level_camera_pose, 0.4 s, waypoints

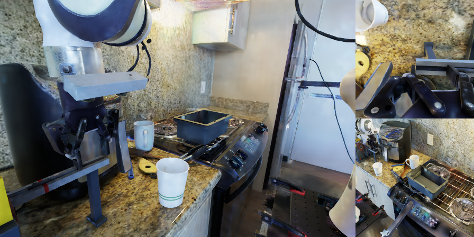R -177 181 339, 3 100 7, -55 7 -83, 56. Camera 319, 1 25 97, 100 -3 0
R456545335503600507445507417056

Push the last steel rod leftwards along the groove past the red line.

R452546328504600506445507417055
